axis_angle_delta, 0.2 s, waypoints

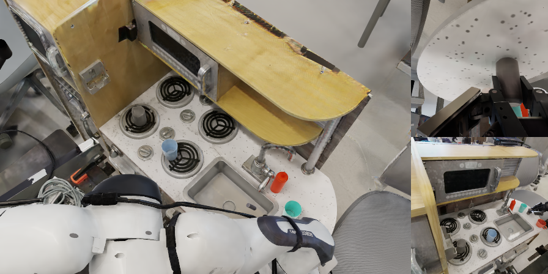R 616 -348 33, 53 42 -74, -62 79 0, 27. Camera 236 -397 1149, 33 35 -88, 72 -69 0

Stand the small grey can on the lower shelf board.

position: 0.0 0.0 0.0; gripper: 0.0
